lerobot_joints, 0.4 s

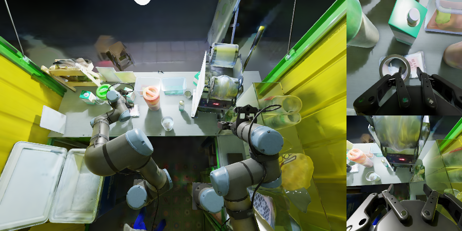R joints -71 -53 -111 -78 81 16, 371 -265 437, 49 -1 -87, 0 -100 1, 88. L joints -58 -112 -108 -39 85 24, 598 395 76, 20 2 -98, 12 -99 0, 45. Camera 118 4 1117, 38 2 -92, 5 -100 -1
{"right_j1.pos": -71.5, "right_j2.pos": -53.1, "right_j3.pos": -110.9, "right_j4.pos": -77.7, "right_j5.pos": 80.7, "right_j6.pos": 15.6, "right_grip.pos": 100, "left_j1.pos": -57.9, "left_j2.pos": -112.2, "left_j3.pos": -107.6, "left_j4.pos": -39.3, "left_j5.pos": 85.1, "left_j6.pos": 24.0, "left_grip.pos": 52}

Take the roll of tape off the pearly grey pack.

{"right_j1.pos": -71.5, "right_j2.pos": -53.1, "right_j3.pos": -110.9, "right_j4.pos": -77.7, "right_j5.pos": 80.7, "right_j6.pos": 15.6, "right_grip.pos": 100, "left_j1.pos": -58.0, "left_j2.pos": -113.9, "left_j3.pos": -107.7, "left_j4.pos": -37.5, "left_j5.pos": 85.1, "left_j6.pos": 23.9, "left_grip.pos": 47}
